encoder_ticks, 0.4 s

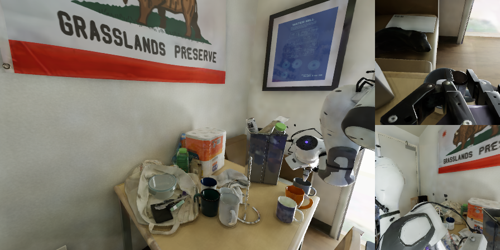R joints 39 46 -76 -139 -35 180 -80, 447 -405 186, 7 -76 -64, -100 -8 -1, 24. Camera 279 604 604, 75 -62 -22, -63 -78 1
2494,2574,1186,469,1652,4095,1139,24

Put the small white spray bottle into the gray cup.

2409,2602,1235,519,1644,4130,1128,0
